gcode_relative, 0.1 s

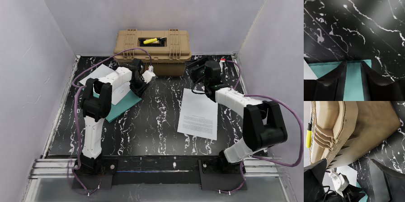R 467 -169 189, 93 18 -33, -23 -42 -88, 71. L 412 110 23, 17 -29 -94, -80 -60 4, 22. Camera -121 24 846, 51 1 -86, -1 -100 -2

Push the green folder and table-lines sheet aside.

T1 G91 G1 X0.0 Y0.0 Z0.0 A0.0 B0.0 C0.0 S71.2
T2 G91 G1 X-0.1 Y-0.4 Z-0.3 A-0.1 B0.0 C-0.2 S22.0
